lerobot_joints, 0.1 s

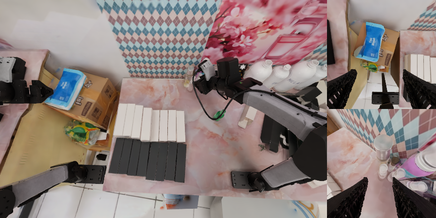R joints 26 107 76 -14 -12 -10, 444 -148 132, 54 48 -69, 66 -76 -1, 50. L joints 13 76 99 -84 6 10, 274 445 314, 49 0 -87, 1 -100 0, 94. Camera 67 -3 705, 36 3 -93, 3 -100 -2
{"right_j1.pos": 25.9, "right_j2.pos": 106.9, "right_j3.pos": 76.3, "right_j4.pos": -13.6, "right_j5.pos": -11.8, "right_j6.pos": -10.4, "right_grip.pos": 53, "left_j1.pos": 12.5, "left_j2.pos": 76.3, "left_j3.pos": 99.4, "left_j4.pos": -84.0, "left_j5.pos": 6.2, "left_j6.pos": 10.0, "left_grip.pos": 100}

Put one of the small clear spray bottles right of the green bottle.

{"right_j1.pos": 25.3, "right_j2.pos": 107.1, "right_j3.pos": 77.0, "right_j4.pos": -11.9, "right_j5.pos": -12.9, "right_j6.pos": -10.6, "right_grip.pos": 53, "left_j1.pos": 12.5, "left_j2.pos": 76.3, "left_j3.pos": 99.4, "left_j4.pos": -84.0, "left_j5.pos": 6.2, "left_j6.pos": 10.0, "left_grip.pos": 100}
